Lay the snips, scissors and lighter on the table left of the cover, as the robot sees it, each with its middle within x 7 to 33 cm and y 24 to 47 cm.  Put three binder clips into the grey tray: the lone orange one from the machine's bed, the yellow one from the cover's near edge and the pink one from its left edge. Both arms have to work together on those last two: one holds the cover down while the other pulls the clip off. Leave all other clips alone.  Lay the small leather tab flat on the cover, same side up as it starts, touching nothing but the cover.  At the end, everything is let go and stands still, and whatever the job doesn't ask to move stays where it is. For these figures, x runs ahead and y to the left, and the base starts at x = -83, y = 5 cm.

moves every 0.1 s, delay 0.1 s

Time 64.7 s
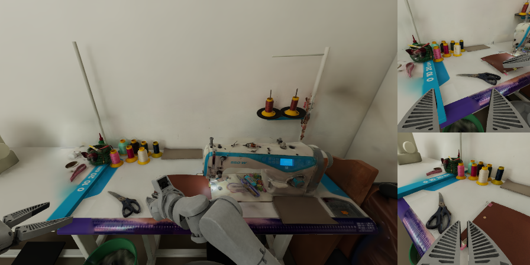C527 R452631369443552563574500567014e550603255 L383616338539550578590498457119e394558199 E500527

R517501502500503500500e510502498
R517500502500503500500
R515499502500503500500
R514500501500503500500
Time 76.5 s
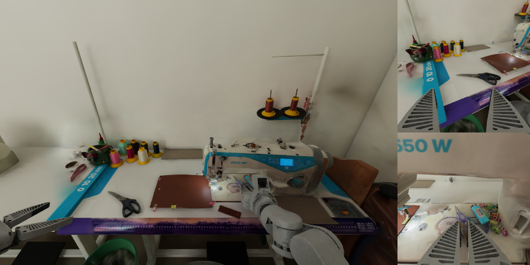C527 R553635387495545589600502505029e571602231 L383616338539550578590498457119e394558199 E500527

R505494498500486499518
R503497498500486499500
R503499498500491499500
R502498498500491500500
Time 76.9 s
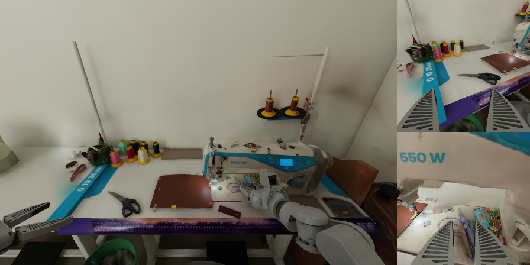C527 R555633387479545587597501523046e583600232 L383616338539550578590498457119e394558199 E500527

R502497498500488500500
R504498500501491499500
R502499500500497500500
hold
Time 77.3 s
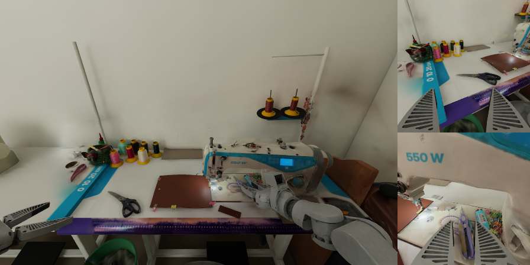C527 R555633387471545584595501532046e589598232 L383616338539550578590498457119e394558199 E500527

hold
R500498501
R500498501
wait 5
R501504504
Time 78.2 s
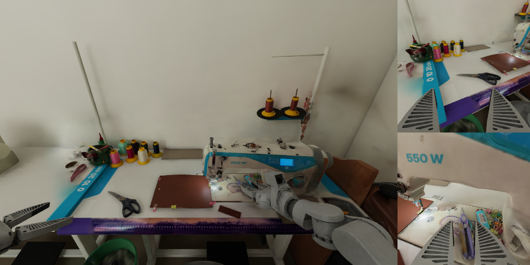C527 R555633387471545584595502532046e589598233 L383616338539550578590498457119e394558199 E500527

R502508508501501499500
R500508508
R501506507
R501507507500501500500
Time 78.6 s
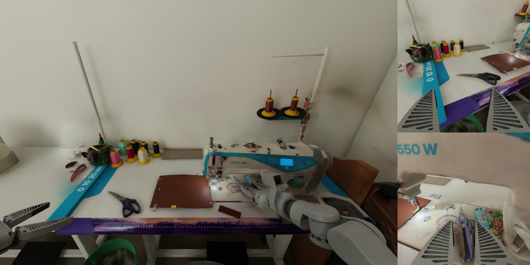C527 R556636390473545585595501530046e588598234 L383616338539550578590498457119e394558199 E500527

R499508505
R499507504
R500506503
R499505503
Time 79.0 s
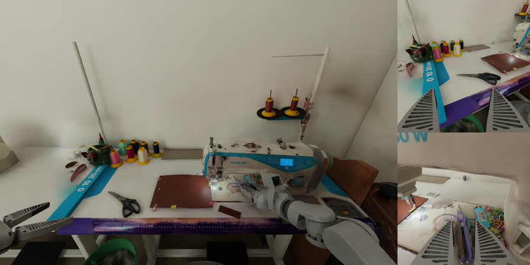C527 R556639391473546585596501529046e587599235 L383616338539550578590498457119e394558199 E500527

R498503502
R498501501
R498500500501500500460
R498500500501500500460
